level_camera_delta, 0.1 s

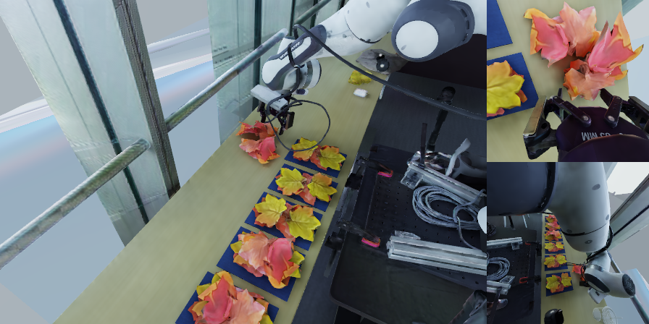R 109 661 905, -16 99 -4, -72 -9 69, 90. Camera 682, 0 68 73, 100 0 0

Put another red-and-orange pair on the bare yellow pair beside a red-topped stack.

R501499505502503500501
